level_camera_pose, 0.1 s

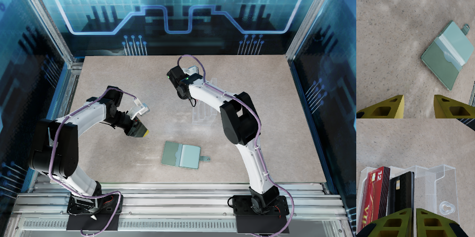R 104 838 652, 46 65 60, 83 -56 -3, 3. L -142 841 442, 69 73 -1, 48 -46 -75, 29. Camera 933, -1 86 51, 100 1 0
R526709413546565560583444497003 L465710360569573499548454425029

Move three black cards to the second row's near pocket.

R526700413546564561584446494000 L465710360568573499548454425028
